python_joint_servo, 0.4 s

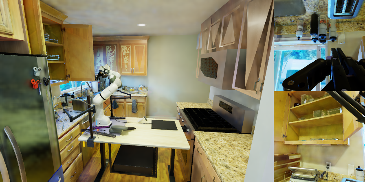R joints 16 -54 -63 -109 -18 121 -41, 262 -522 523, 74 -11 -67, 15 99 -1, 0. Camera -694 1546 772, 12 -97 -20, -99 -12 0
arm.servo_j([0.274, -0.948, -1.103, -1.907, -0.311, 2.116, -0.716])
arm.gripper.move(0.000)

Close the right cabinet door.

arm.servo_j([0.096, -1.048, -0.940, -2.126, -0.292, 2.142, -0.661])
